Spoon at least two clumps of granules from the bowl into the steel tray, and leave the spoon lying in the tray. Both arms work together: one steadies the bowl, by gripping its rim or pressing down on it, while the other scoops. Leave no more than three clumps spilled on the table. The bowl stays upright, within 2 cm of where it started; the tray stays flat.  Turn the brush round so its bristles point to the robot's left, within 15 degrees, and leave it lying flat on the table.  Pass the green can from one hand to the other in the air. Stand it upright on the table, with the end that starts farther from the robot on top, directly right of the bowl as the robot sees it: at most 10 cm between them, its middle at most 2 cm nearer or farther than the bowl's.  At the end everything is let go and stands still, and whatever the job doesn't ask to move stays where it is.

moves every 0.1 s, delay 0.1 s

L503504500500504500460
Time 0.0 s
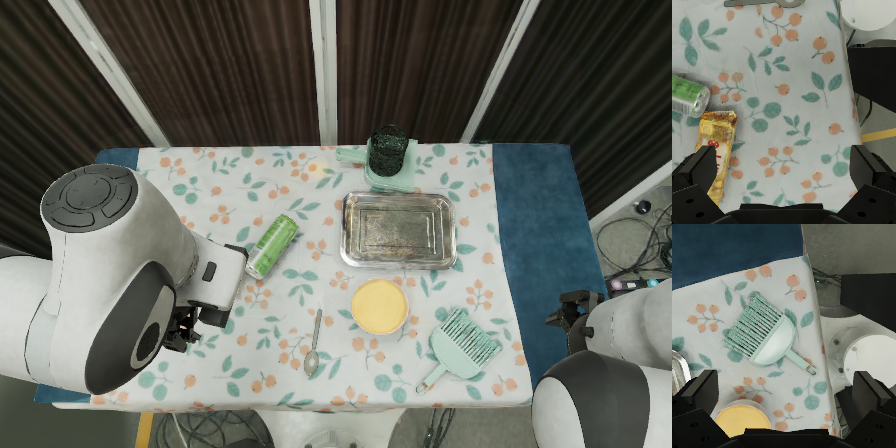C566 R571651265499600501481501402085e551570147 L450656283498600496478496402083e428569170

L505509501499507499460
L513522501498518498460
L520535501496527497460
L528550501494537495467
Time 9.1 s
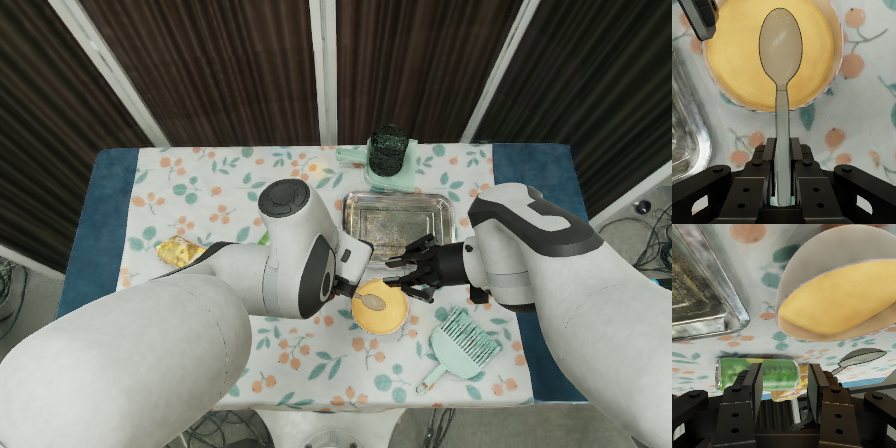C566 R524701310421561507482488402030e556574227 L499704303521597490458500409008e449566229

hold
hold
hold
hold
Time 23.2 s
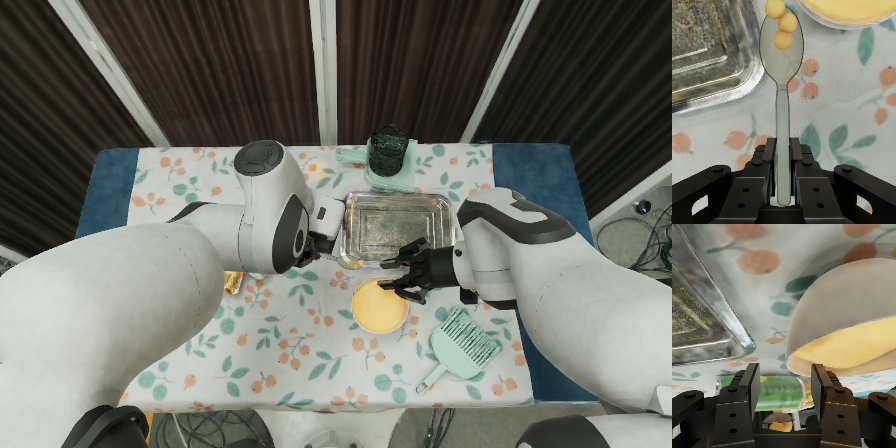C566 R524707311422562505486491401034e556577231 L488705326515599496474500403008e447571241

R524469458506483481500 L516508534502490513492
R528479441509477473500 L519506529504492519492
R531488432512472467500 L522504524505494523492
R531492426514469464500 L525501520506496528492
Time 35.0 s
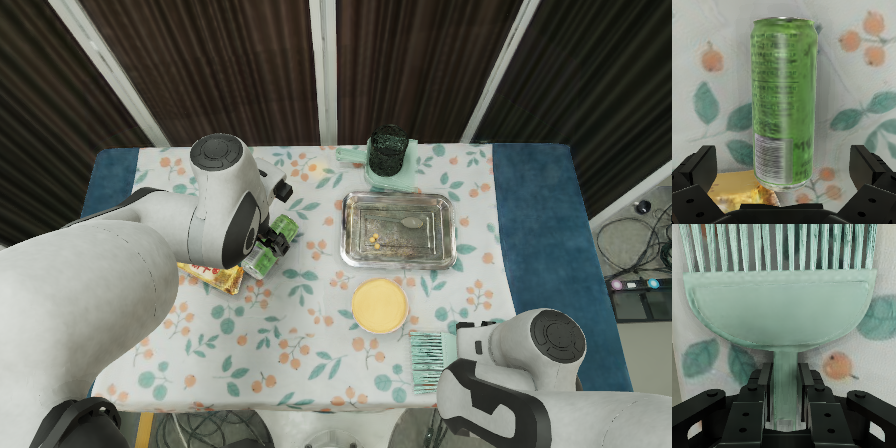C566 R569724271500600500504500600015e560566213 L459703327500600500584500446085e443568236

R501502501
R501502501
R501502501
R501502501
R501502500
R501502500
R501502500500500500523 L500502500
R501502500500500500523 L500505499
R501502500500500500523 L499513499
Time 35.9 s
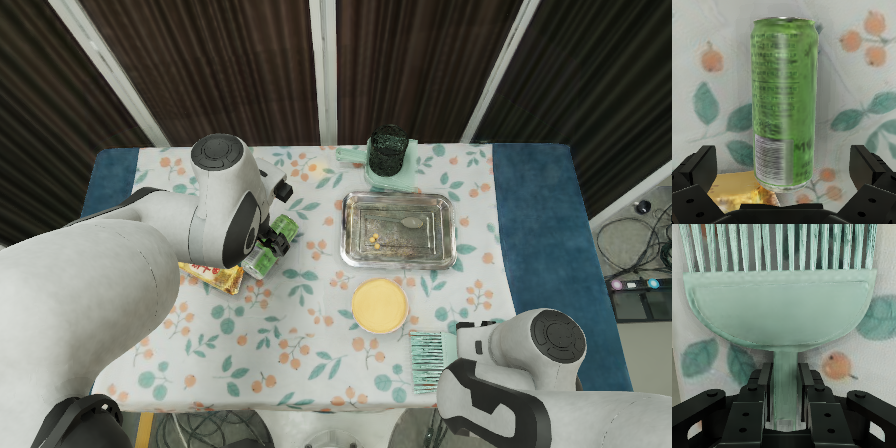C566 R570724271500600501504499600024e560567213 L459704327500600499584500446085e443568237

R500501499499500500515 L499520499500501500500
R500494499499500500506 L500529500
R499488500 L500535502
R499477500500502500500 L501537502502502499500
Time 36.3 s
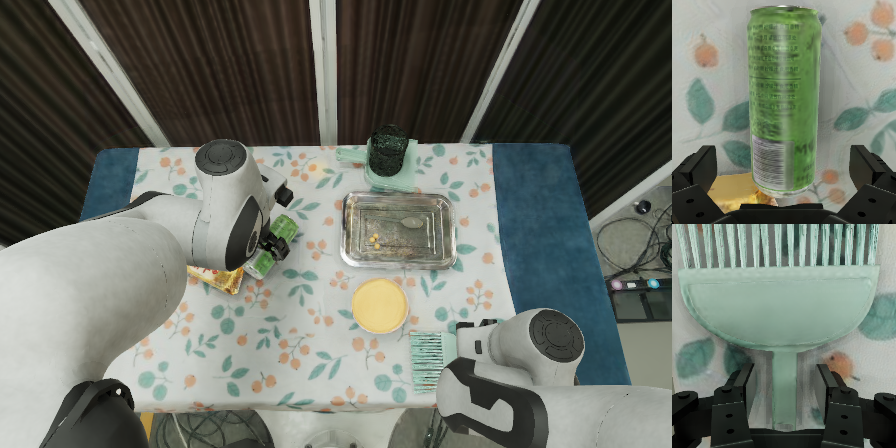C566 R570725271500600500504500600038e560567214 L458710326499600498584500446085e445570241

R498466500500504500500 L502536502502502498500
R497455501499512500540 L503530502502501498500
R496447502499520500540 L502524502
R494445505499530500540 L502517503
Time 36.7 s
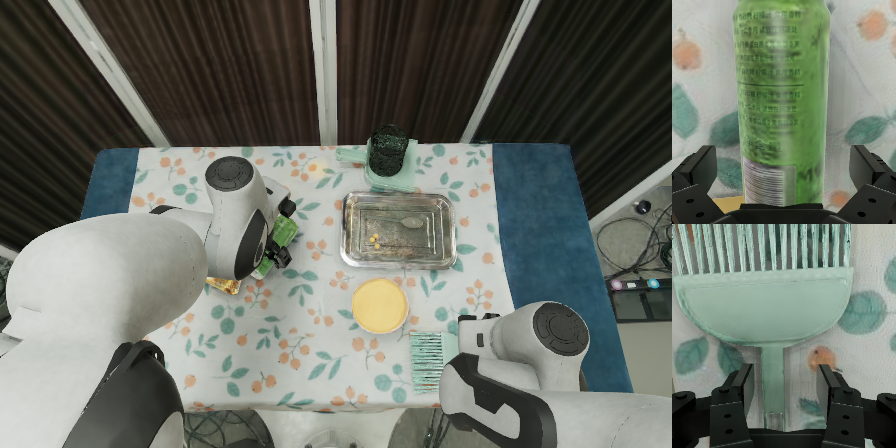C566 R569717274500600501516499599053e560564206 L458720325498600498583501445085e447574247

R492446506499538500536 L502512504502501498500
R490449507499543500528 L502508505502501498500
R489452508499545500519 L502506505502500498500
R489455509497546499512 L501503504502500497500
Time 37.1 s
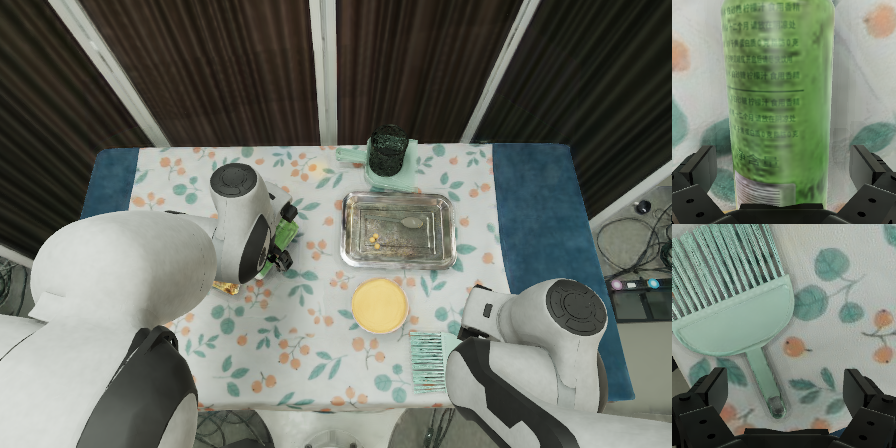C566 R567706279499600501549499587082e559562197 L458723325498600498583501444085e448575249

R489457509496546499500 L501502504502500497500
R487461511494547499500 L501501503502500497460
R485465513492547498500 L501501503502500498460
R483469515489547499500 L501501503502500498460
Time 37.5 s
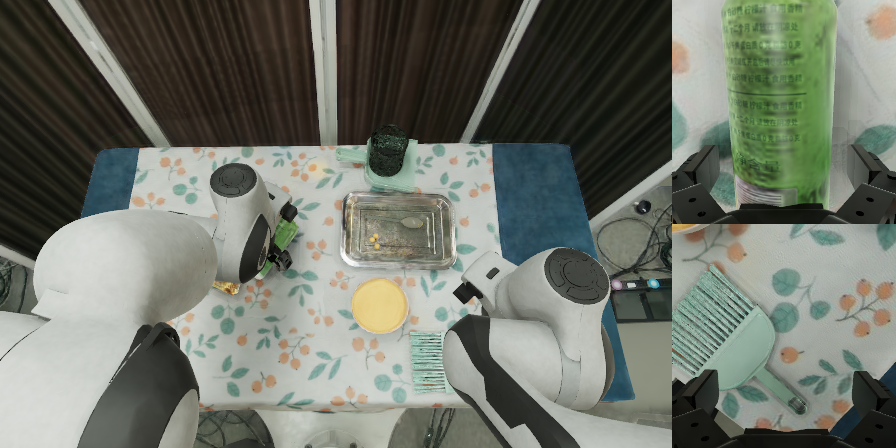C566 R563696284500600498582501557084e558561193 L458723326498600498583500444072e448576250

R481472517487546499500 L501501502502500498460
R480475519486546499500 L500501501501500499460
R481478521485546499500 L500501499501500499460
R480480522484547499500 L500501499501500500460
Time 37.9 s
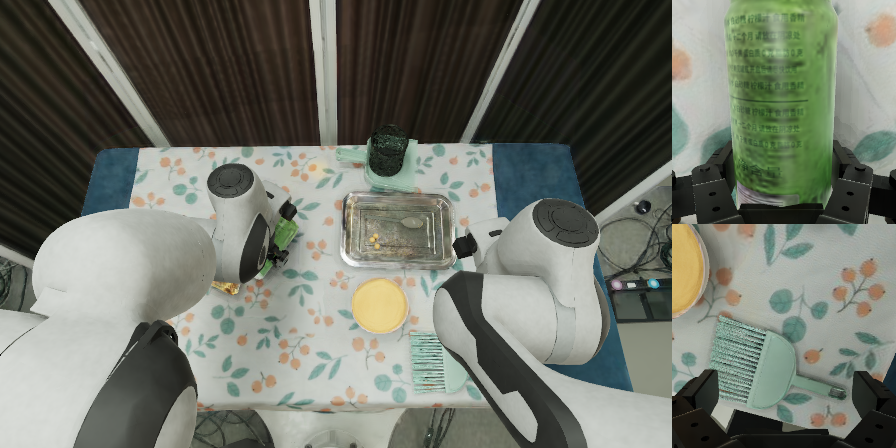C566 R557689290496599489599505515084e557562197 L459723326500600499583500444054e448576250

R481480523484547499500 L500501499501500500460
R481479523484546500500 L500497499
R480478523484546500500 L500493500
R480477522484545504500 L502481502
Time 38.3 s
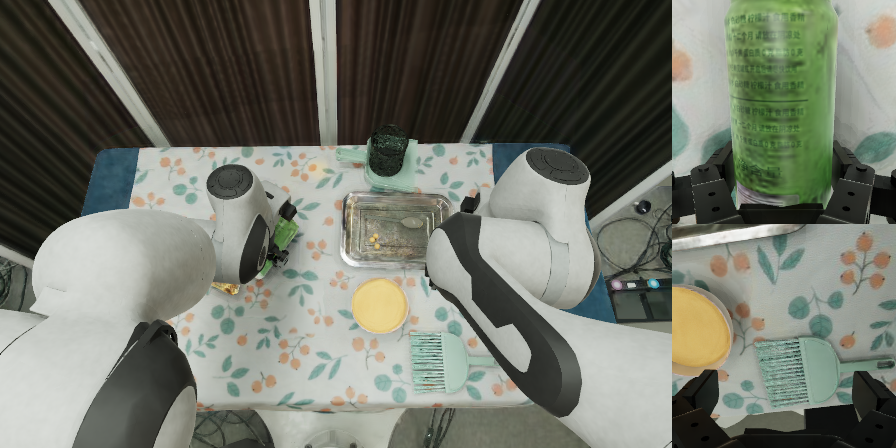C566 R550684298488597480595506469084e558564206 L459723327500600500583500444054e447576250

R480476522484544507500 L503470504
R480475521484542512500 L508457506501503499490
R481475521485541516500 L512446506501506497490
R482474520486541518500 L521443504502514493490
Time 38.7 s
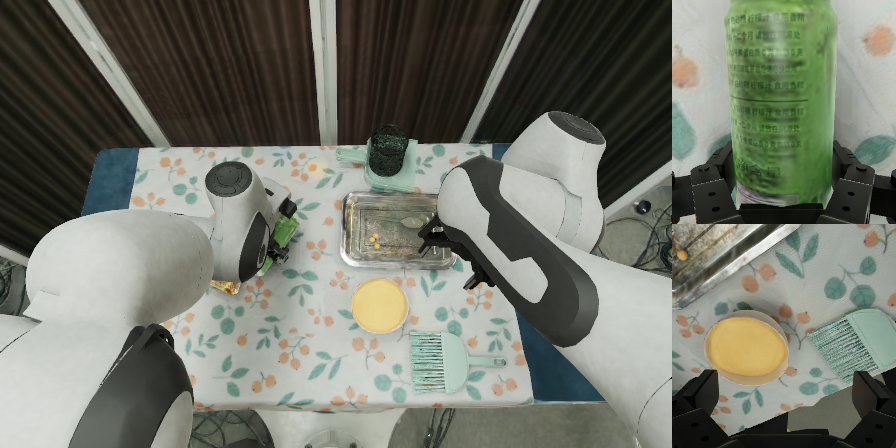C566 R543679307463590479568511428084e560567213 L461717329502600502581500441054e446574247

R482474519486540519500 L529445500502521490490
R482473518486539520500 L537452497503528485490
R480472518487539520500 L540459494504533483490
R479472517487538521500 L542463493505536482490
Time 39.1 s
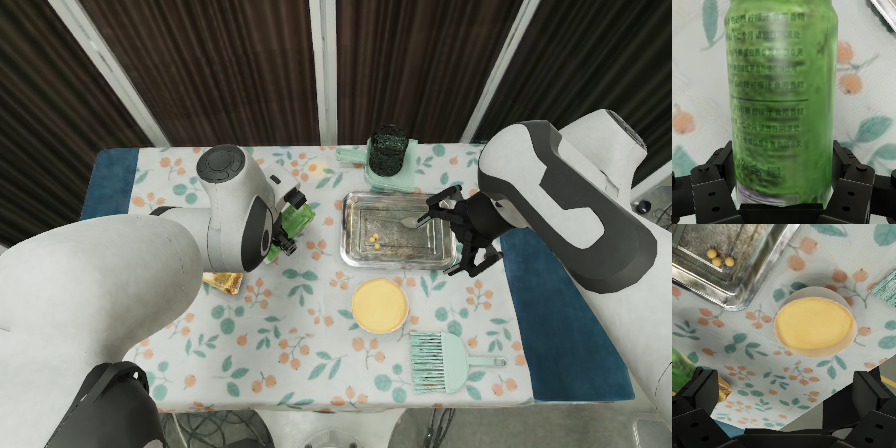C566 R538675315441580489536514408084e561568216 L470708331515599505566494425054e445571242

R478472517487538521500 L542465493506537481490
R478476515488536520500 L544464494506538480490
R477480512489534518500 L545463496506538480490
R475489507491527513500 L546461498506539479490
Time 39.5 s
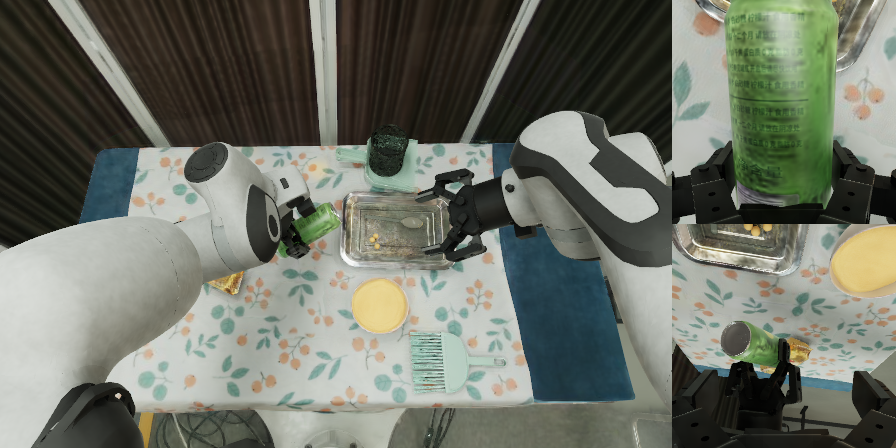C566 R532669324423564507497508400084e562568217 L482703329534594503533491406054e443570240

R472495503492520509500 L548460499507539479490
R469501498494512505500 L545462500506536480490
R468504496496506502500 L542466501506534481490
R473504494497503501500 L533473501504526485490
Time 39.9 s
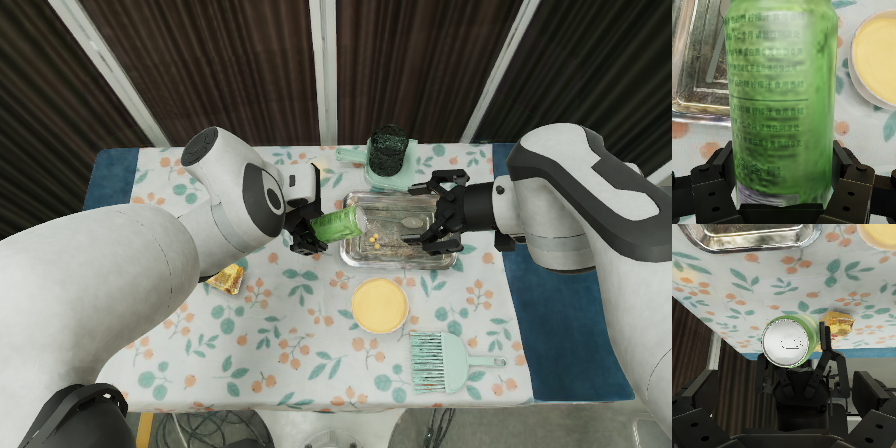C566 R525671327421558518480502402084e561568217 L494695329550586495496497400054e442570241

R479502494 L526479502502520488490
R487498493 L517485501500512492490
R492495493 L512487501498507494490
R495493493 L508488500498504496490
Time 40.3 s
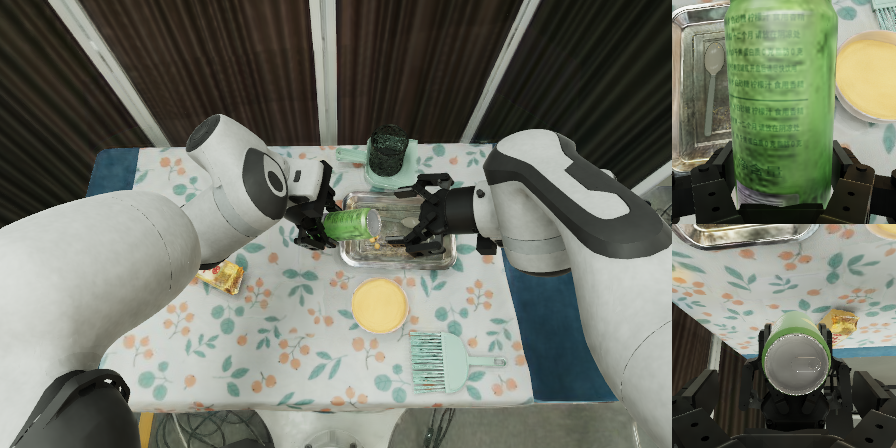C566 R522673327421558518479501402084e560569218 L499693330555583491482501402054e442571242

R495492492 L507487499497503497490
R495492492 L507486499497503497490
R494491492 L507486499497503497490
R495491492 L505488499498502497490
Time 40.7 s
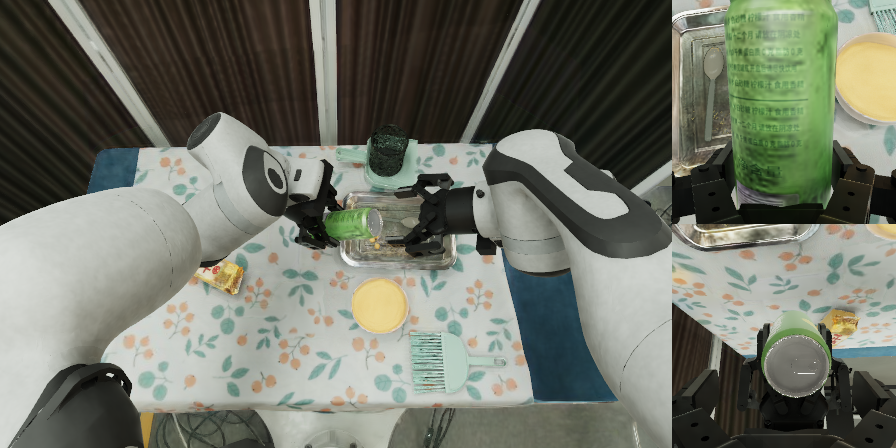C566 R521673327421558518478500402084e560569218 L500692330556582489480501402054e442571243

R495492492 L503492498
R498493493 L501496497
R500495495 L500498496
R502498497 L499499497
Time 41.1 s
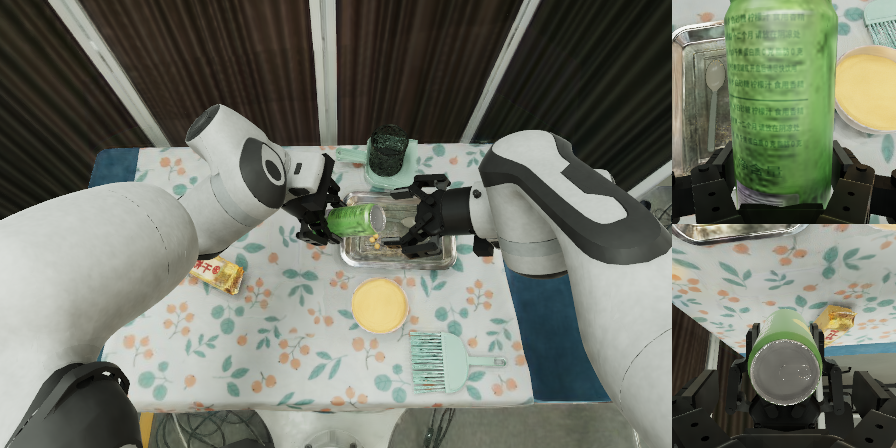C566 R520671325421558517478500402084e560568216 L501690330558581487479500402054e442571243

R502500499 L499499498
R502502500
R500502501
hold
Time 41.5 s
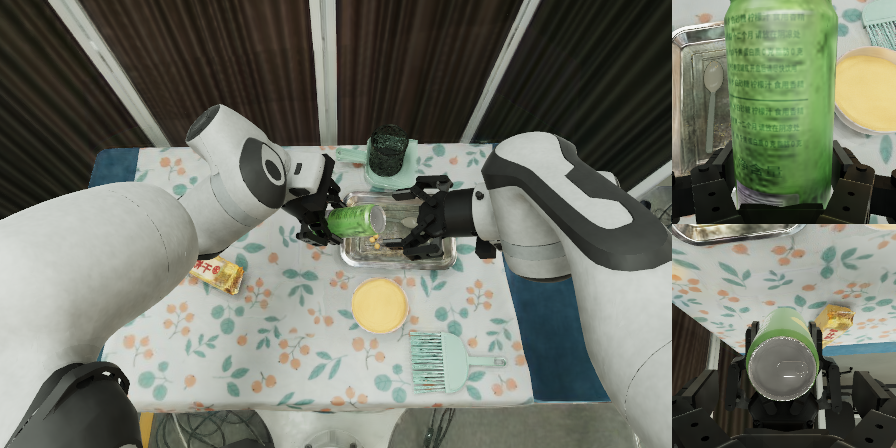C566 R520671325421559518478500402084e560568215 L501690330558581487479500402054e442571243

hold
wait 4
R501501502 L499500498
L499501498
L499501498
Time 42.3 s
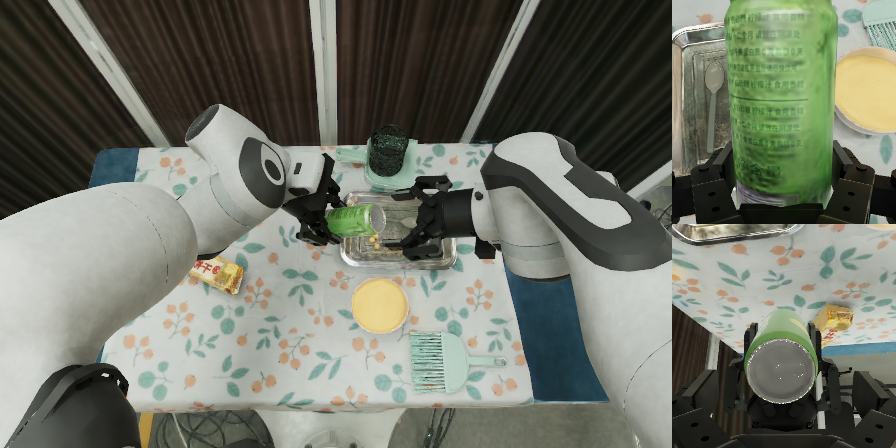C566 R520671325421559518478500402084e560568215 L501690330558581487479500402054e442571243

hold
hold
hold
hold
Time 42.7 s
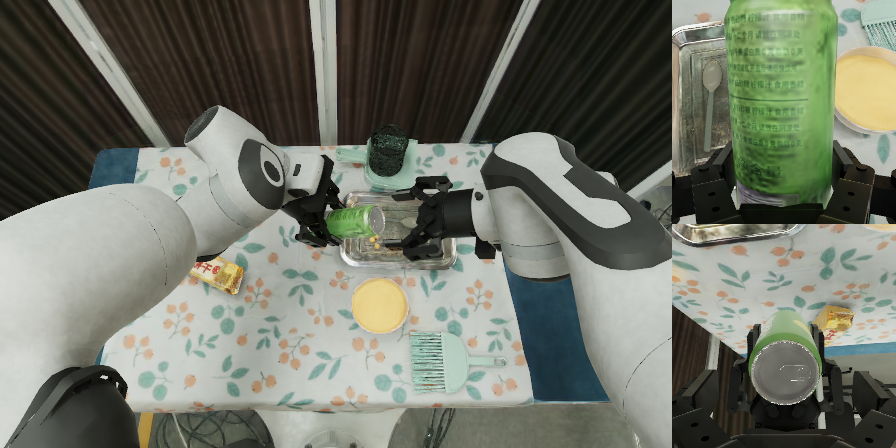C566 R520671325421559518478499402084e560568216 L500690329558581487479500402054e442571243

hold
hold
hold
hold
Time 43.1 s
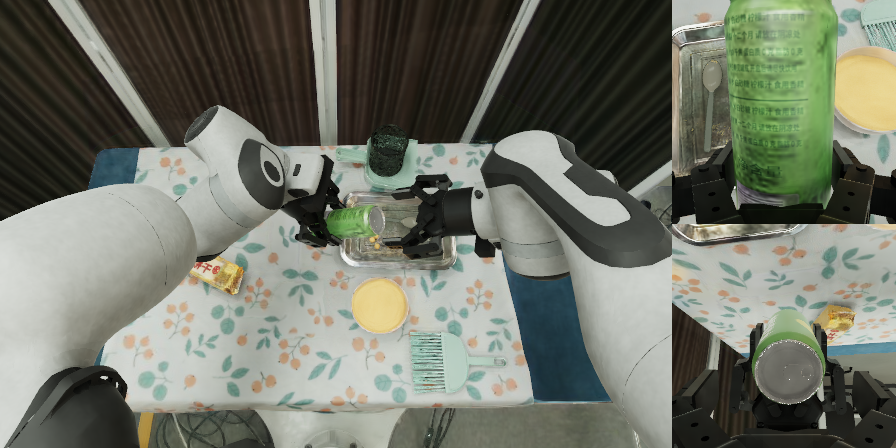C566 R520671325421558517478500402084e560568216 L500690329558581487479500402054e442571243

hold
R498501499
R497502500
R491506502
R485510504
R479513506
R475515508
R476515510
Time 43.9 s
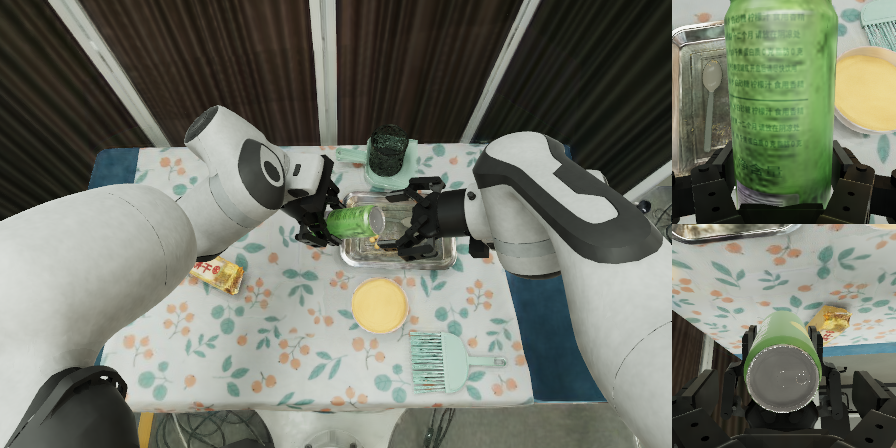C566 R515674325420558515481498402084e559569219 L500690329558581487479500402054e442571243

R479515511
R484512510502503499500
R488510510502503499500
R491507509502503499500
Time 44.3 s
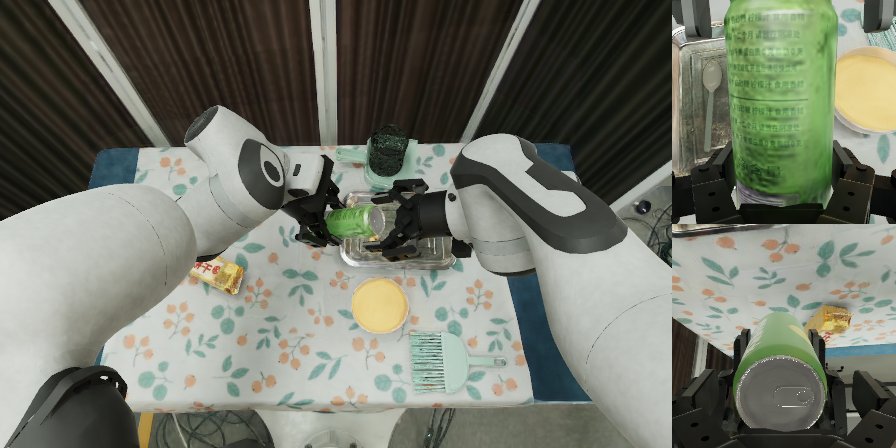C566 R511677326420558514481498402084e558570221 L500690329558581487479500402054e442571243

R494504508502503499500
R495503507501503499500
R496502506501503499500
R496502506501503499500
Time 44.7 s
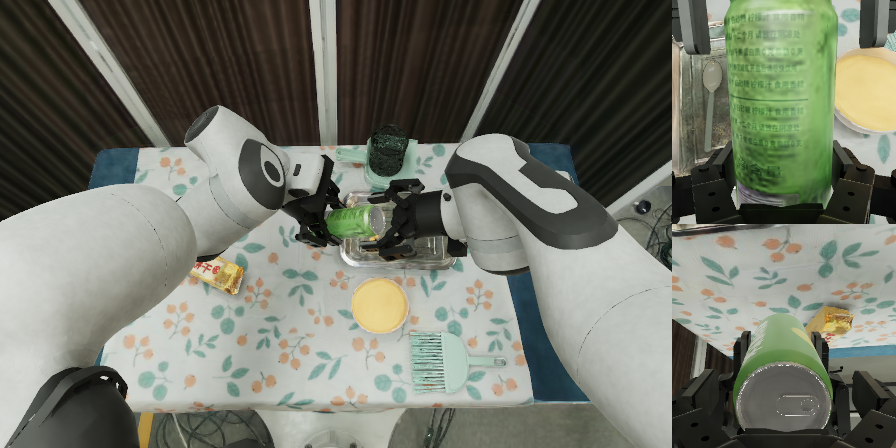C566 R510678327420558514482498402084e558571222 L500690329558581488479500402054e442571243

R496502505501503499500
R496502505501503499460
R497502504501503499460
R498501503501502499460
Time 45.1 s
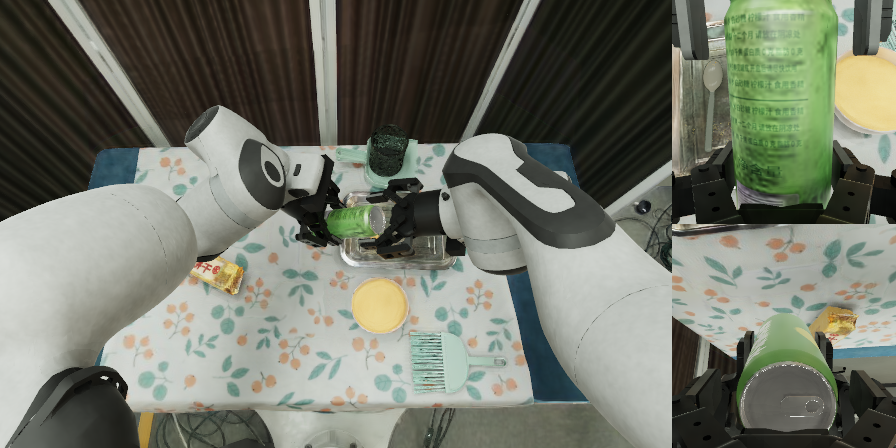C566 R510678328420558516480499402073e558571223 L500690329558581488479500402054e442571243

R500501501501502499460
R501500500500501500460
R502500500500501500460 L502500498
R502500499500501500460 L503500497
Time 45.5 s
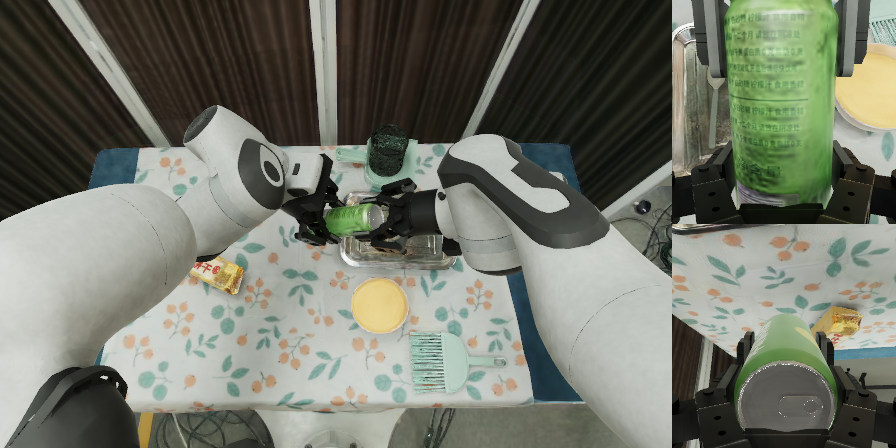C566 R509679328421558516479500402054e557571223 L500690330558581489480501402054e442571243

R502500499500501500460 L502500497
R502500499500501500460 L502500497
R502500499 L502500497
R502500499 L502500497
R502500500 L502500497
L502499498
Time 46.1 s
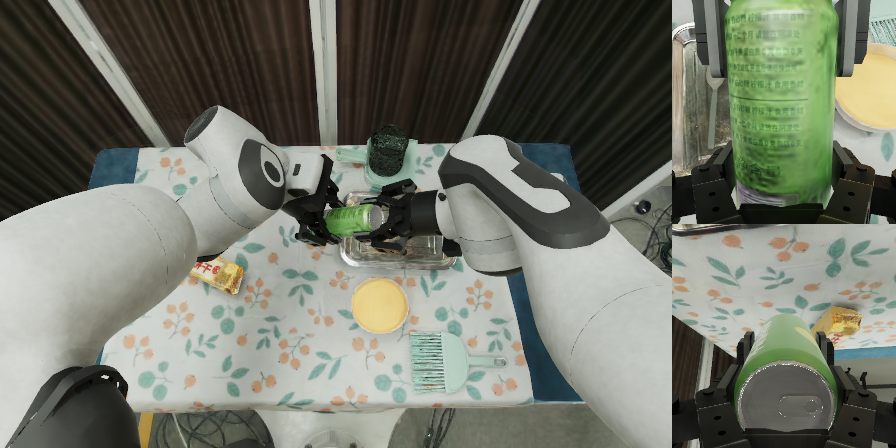C566 R509679328420558517479499402054e557571223 L500690330557581488480501402054e442571243

L501499498
L501499498
L501499498
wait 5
L500499499499501500531
L500499499499501500531
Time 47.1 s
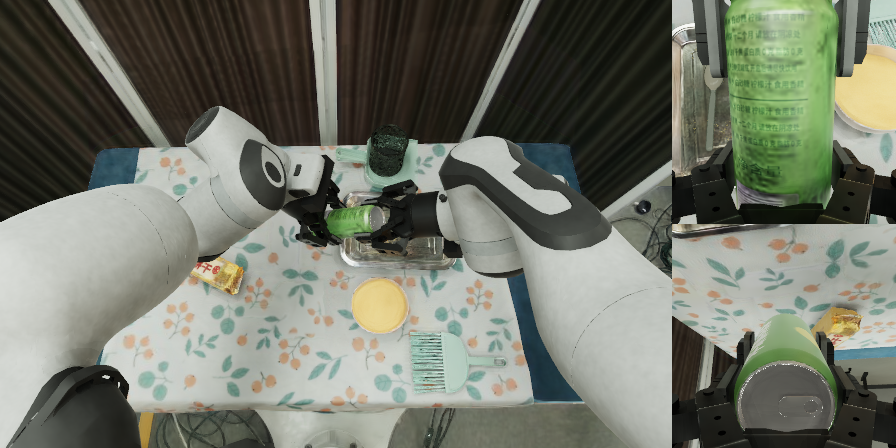C566 R509679328421558517479499402054e557571222 L500690329558581488479500402054e442571243

L500499499499500500531
R499498501 L498500502500500501524
R497498500 L494499505501499502515
R496497498 L490497507502498502507
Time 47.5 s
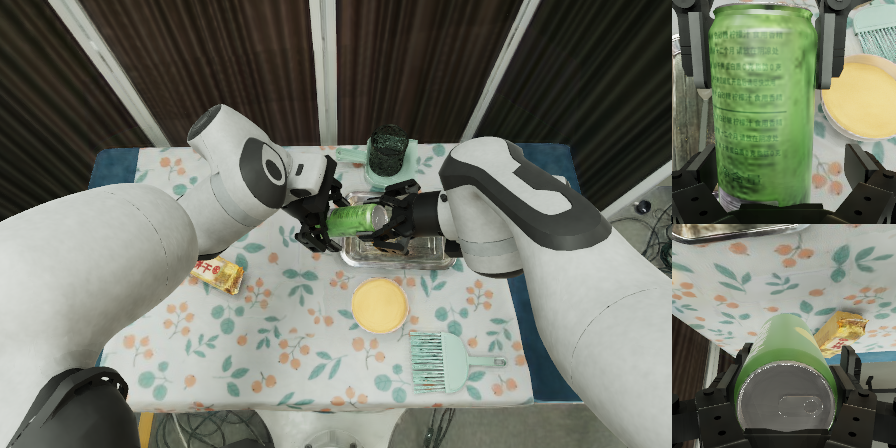C566 R511679329422560519477500403054e557571222 L502689328559580485477498403085e442570242

R498495497 L484489509502498502500
R501494497 L477482510
R511492495498498497490 L468474510502499503500
R521490494497498493490 L462469511502499504500
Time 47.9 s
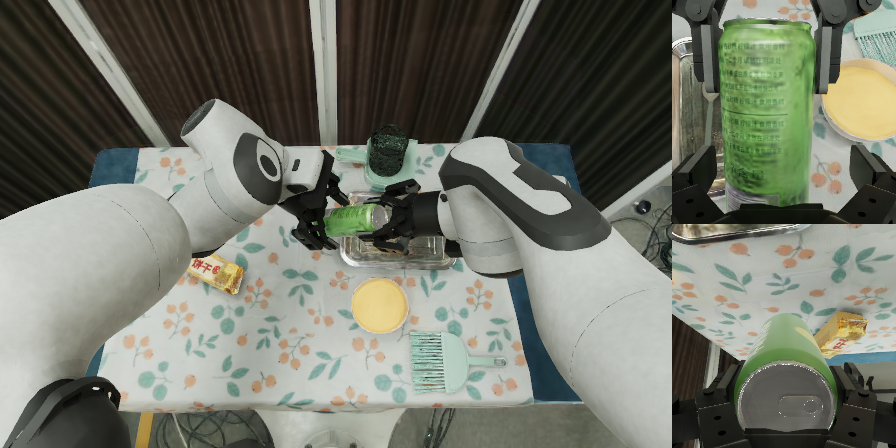C566 R511680329422560519477501403054e558571222 L499684329559579486478499402085e441569239

R535492492495498484490 L455469510503499508500
R545492492493499476490 L450470509504499512500
R551495492492500469490 L444475505505500518500
R552497493491501466490 L441479503506500522500
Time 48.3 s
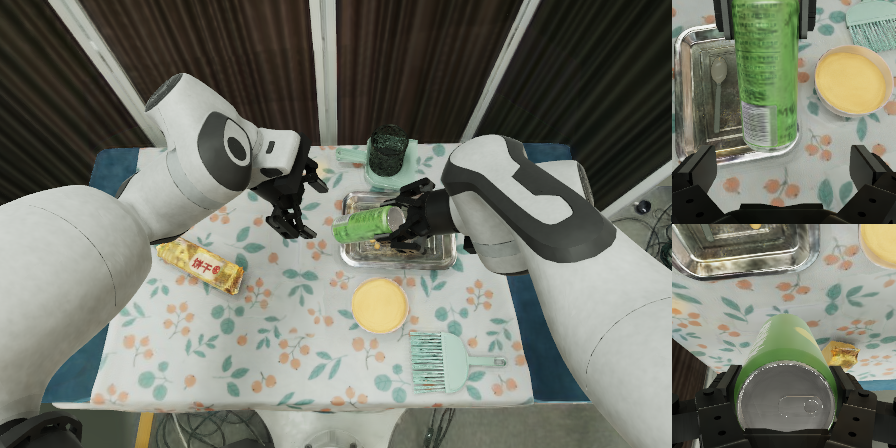C566 R523680327435575514480500402054e558569219 L487674330552584488478499402085e439566233

R552500493491502464490 L442483501506499523500
R552503493491502463490 L445486499506499522500
R548505488492502466490 L456492498505499517500
R544506483493502469490 L466496498504499513500
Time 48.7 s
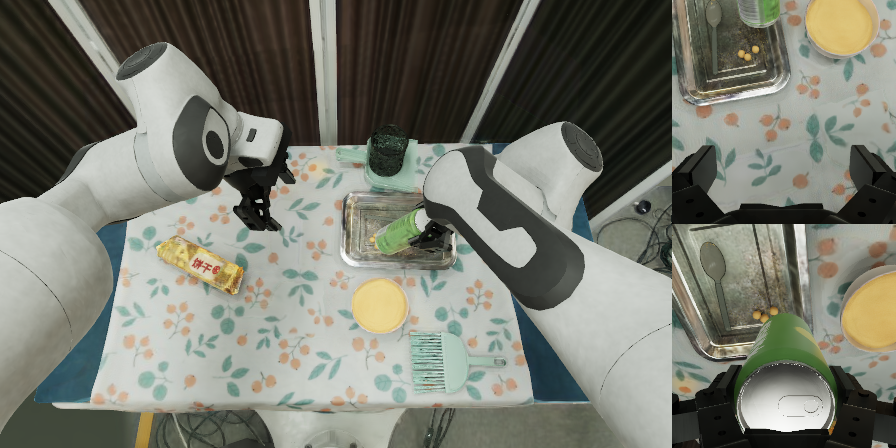C566 R539682325470595505481499402054e557568216 L472667330533594492478499402085e438564225

R535508472495502475490 L477501499503499508500
R528509461496502480490 L485504500502499505500
R521511449497502484490 L489506501502500504500
R517511440498502487490 L490506502502500503500
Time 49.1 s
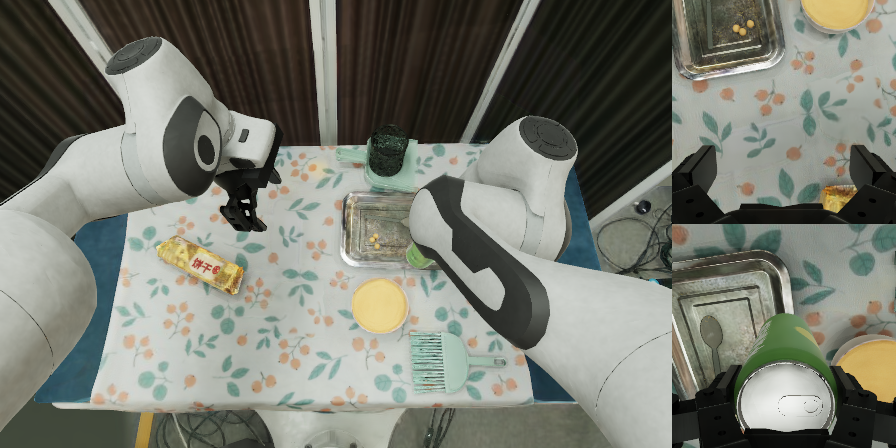C566 R546686317488599500481498402054e556566212 L470666329529595492479499402085e437563223

R515511439499502489490 L491505503502500503500
R513512439500502490490 L491505503502500503500
R512515450501502492490 L493504504502500502500
R510518460501502493490 L495503504
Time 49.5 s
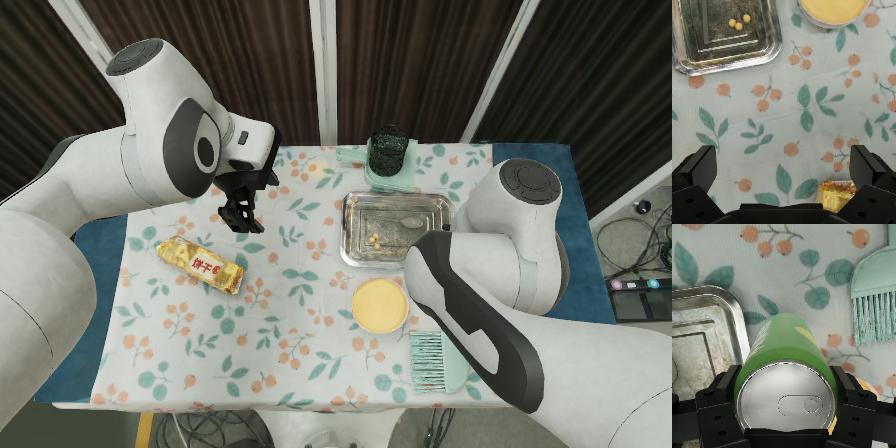C566 R548692302496600499480498402054e556564206 L468667329528596492478498402085e437563223

R508519473501501495490 L497502504
R507519484501501496490 L499502503
R506515491501501497490 L500501502
R505513495501501497490
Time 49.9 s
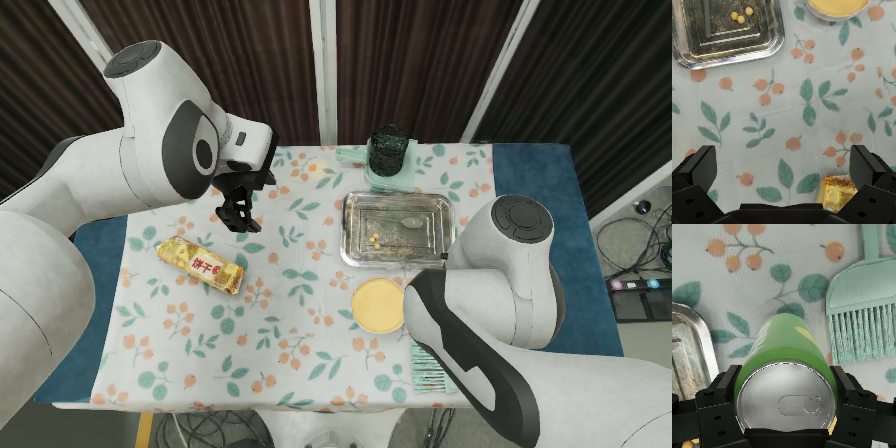C566 R549697297497600499479498402054e556564204 L467668330527596494479500402085e437563223

R505510498501501497490
R505508498501501497490
R505506498501501497490
R505504498501501497490
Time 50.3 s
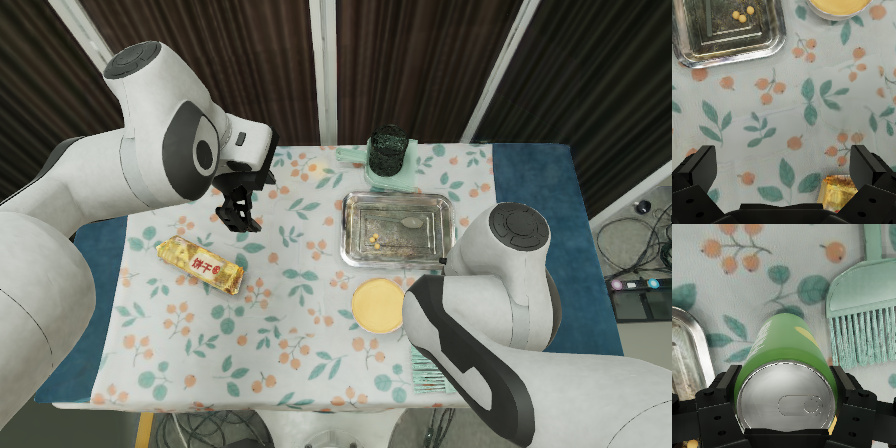C566 R549699297497600499479499402054e556564205 L467668330527596494479500402085e437563223

R505503498
R504502498
R504502498
R504502498
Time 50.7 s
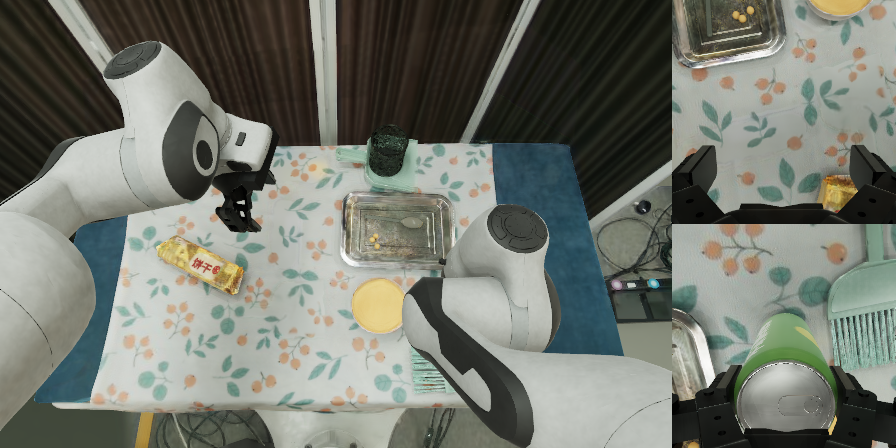C566 R550699297499600500479500402054e556564205 L467668330527596494479500402085e437563223

R503501498
R502500499
hold
hold
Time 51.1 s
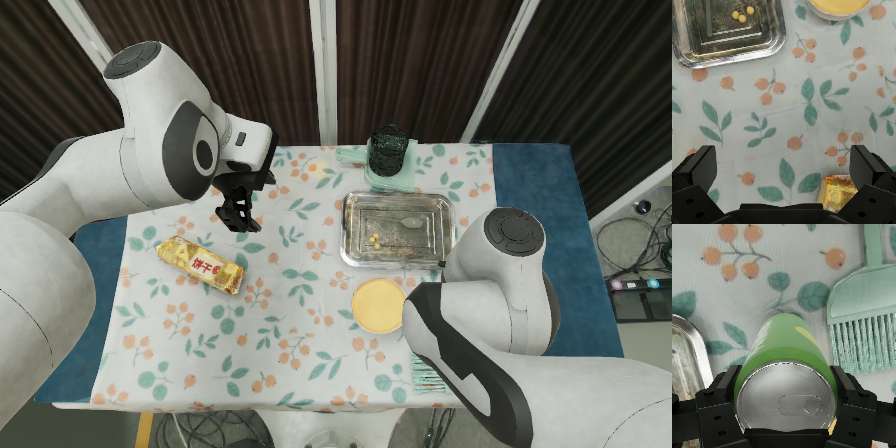C566 R550700297500600500478500402054e556564205 L467668330527596494478500402085e437563223

hold
hold
hold
hold
R500499500500500500531
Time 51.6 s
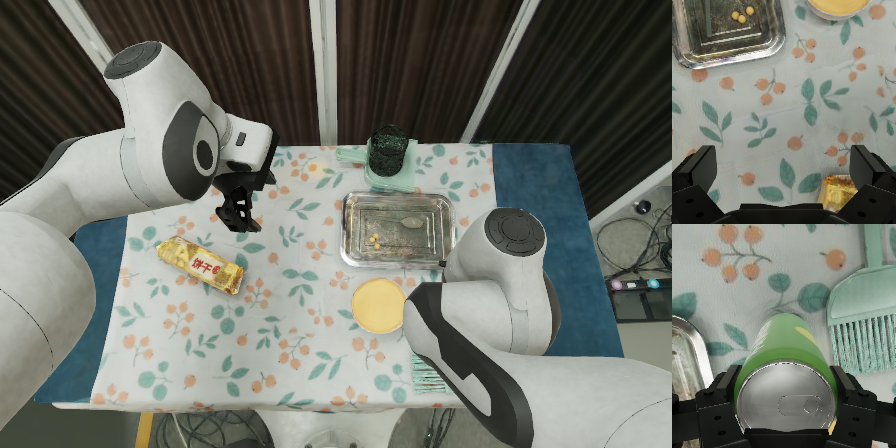C566 R550700297500600500478500402054e556564205 L467668330527596494478500402085e437563223

R500499500500500500531
R500499500500500500531
R500499499499500500524
R500497499499500500515
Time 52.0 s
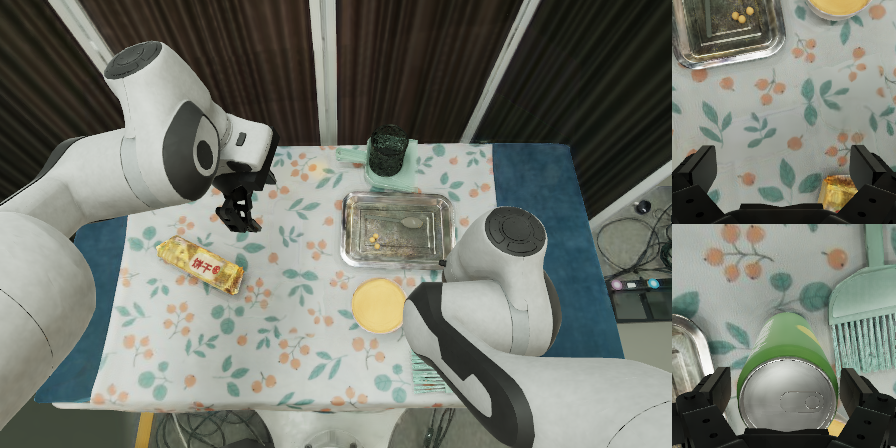C566 R550699297500600501478501402078e556564205 L467668330527596494478500402085e437563223

R500494498499500500507
R500483498
R500473497
R501461496
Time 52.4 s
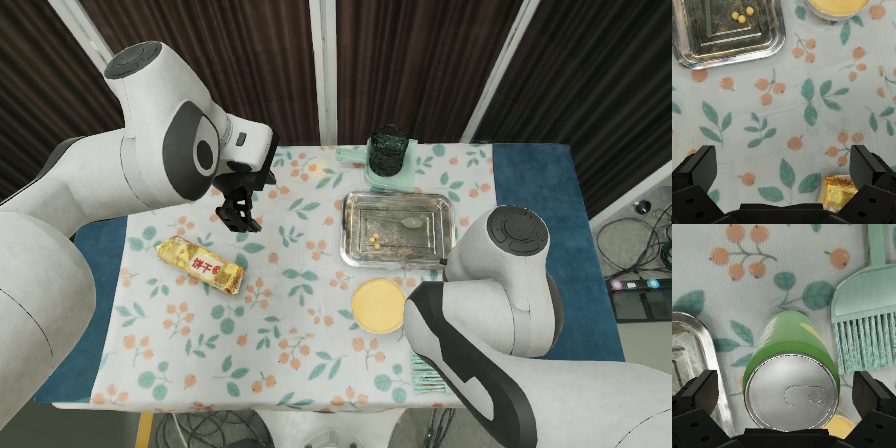C566 R550695298500600502478502402085e556563201 L467668330527596494478500402085e437563223

R502452495
R508447494
R513446492
R518451490
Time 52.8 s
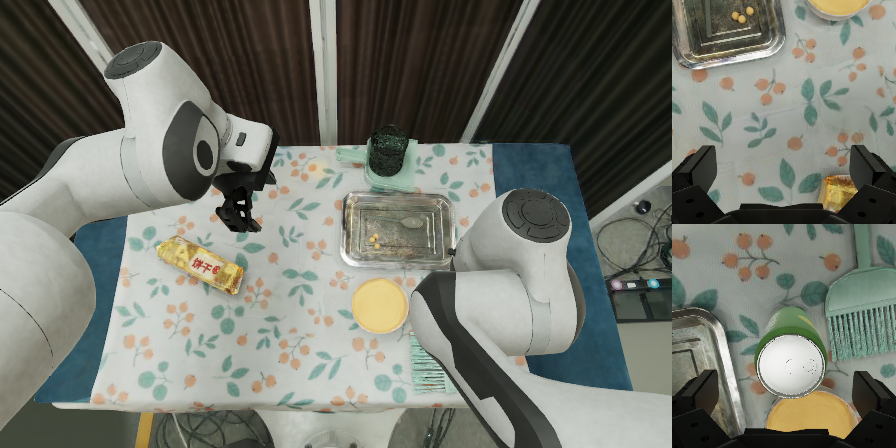C566 R551682298500600502478502403085e557562193 L467668330527596494478500402085e437563223

R521456488497499500500
R519468489497498500500
R516478491497498500500
R510488493497498500500
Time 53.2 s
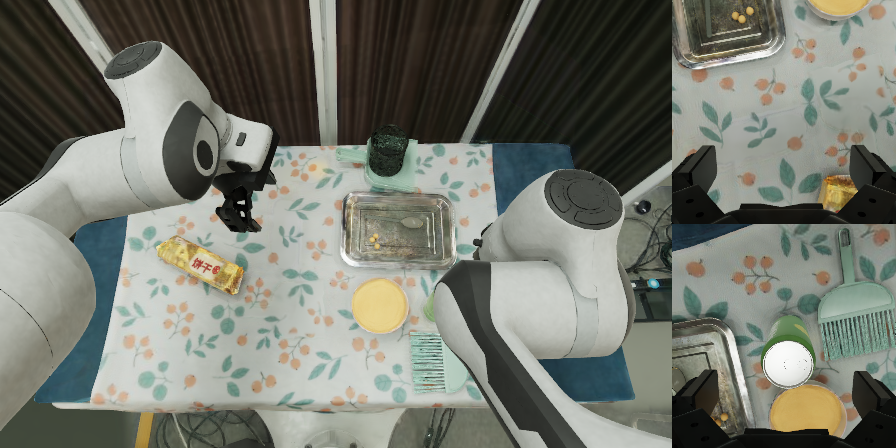C566 R556670296500600503477503403085e558561185 L467668330527596494478500402085e437563223

R505496495497498500500
R503499496496497500500
R503501496496497500500
R503500497496497500500
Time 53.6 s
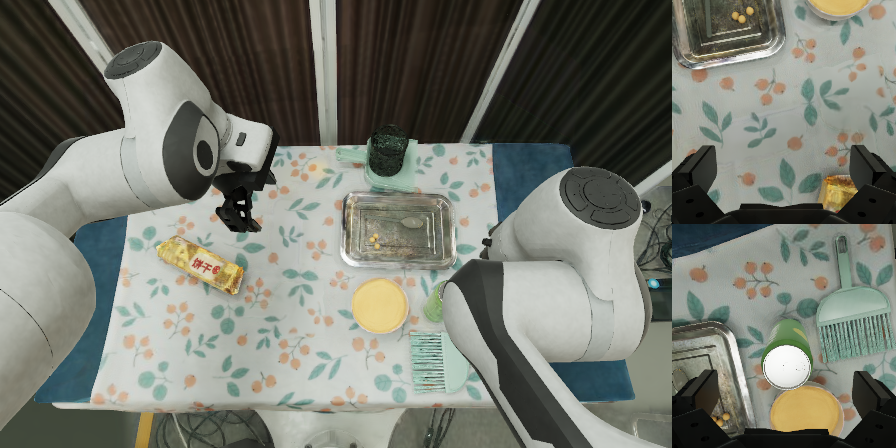C566 R557669295500600503477503403085e559561183 L467668330527596494478500402085e437563223

R503500497497498500500
R502500499
hold
hold
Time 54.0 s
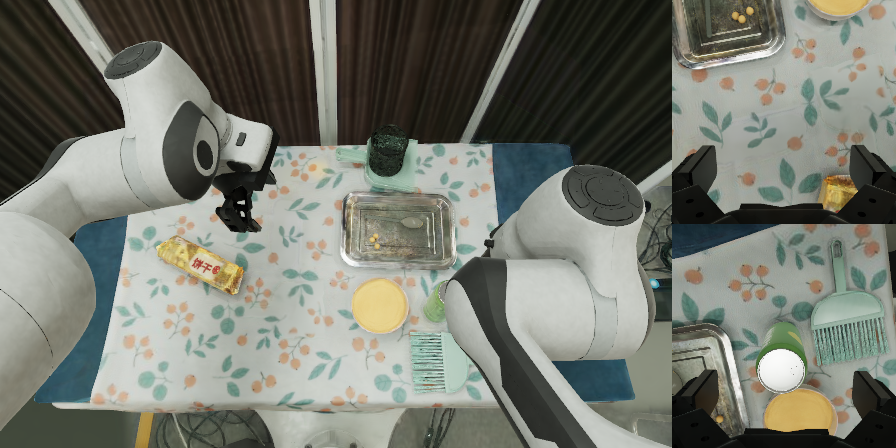C566 R558669294500600501478501402085e559561183 L467668330527596494478500402085e437563223

R499501502
R498502502
R498502502
R499502501
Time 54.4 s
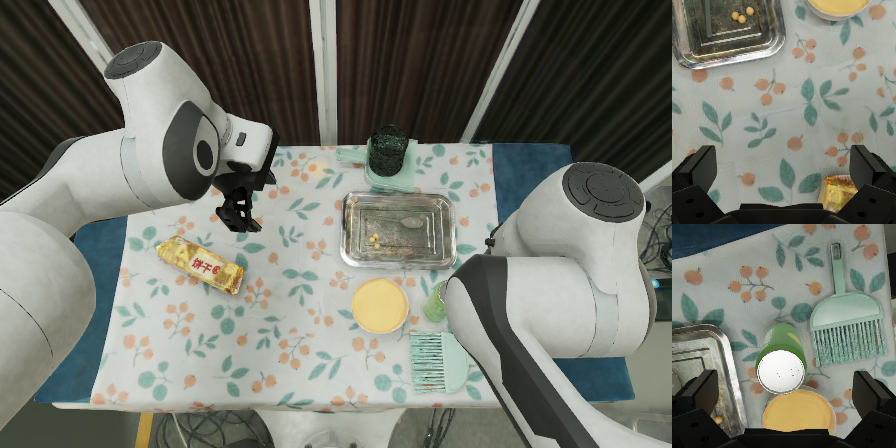C566 R558669294500600500479500402085e558561183 L467668330527596494478500402085e437563223

hold
hold
hold
hold
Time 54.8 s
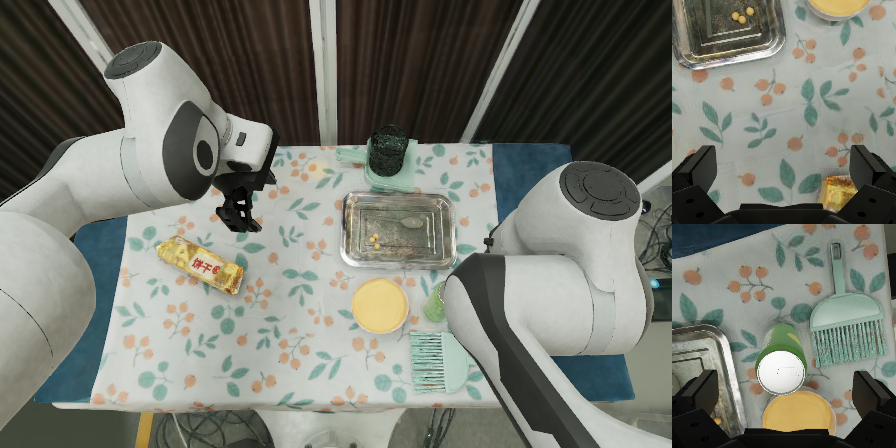C566 R558670294500600500479500402085e558561184 L467668330527596494478500402085e437563223

hold
hold
hold
hold
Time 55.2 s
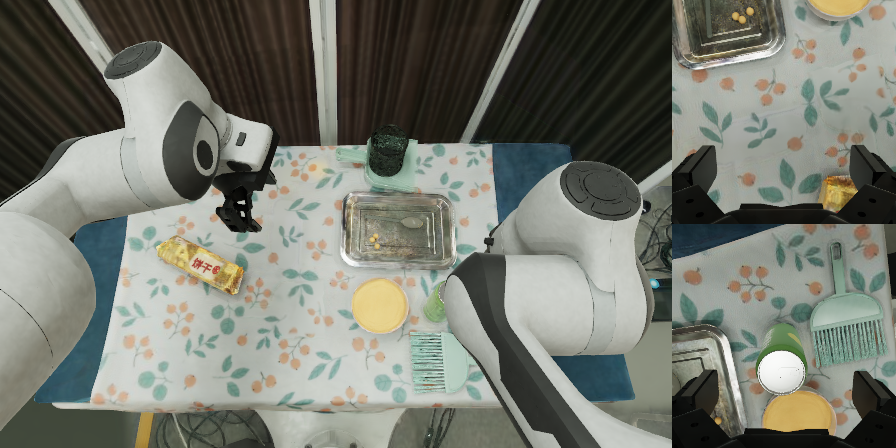C566 R558669294500600500479500402085e558561184 L467668330527596494478500402085e437563223

hold
hold
hold
hold
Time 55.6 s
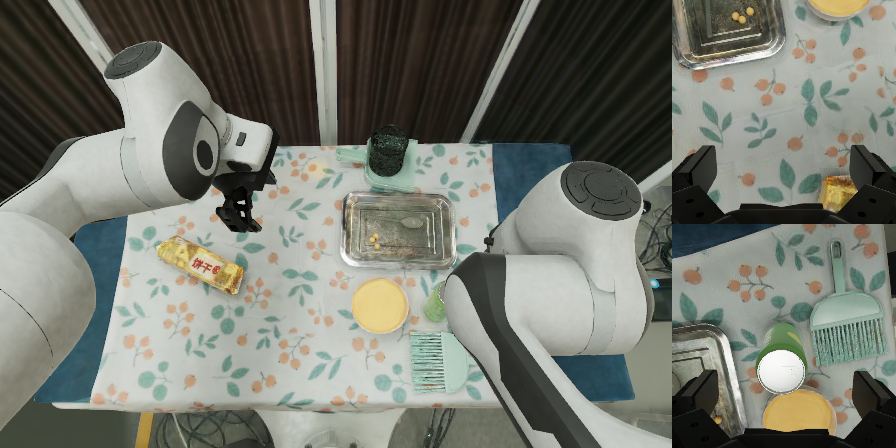C566 R558669294500600500479500402085e558561184 L467668330527596494478500402085e437563223

hold
hold
hold
hold
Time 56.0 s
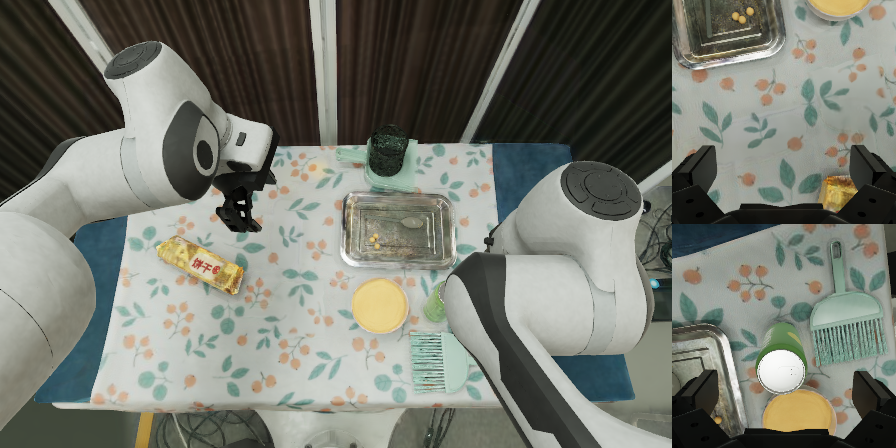C566 R558669294500600500479500402085e558561184 L467668330527596494478500402085e437563223

done
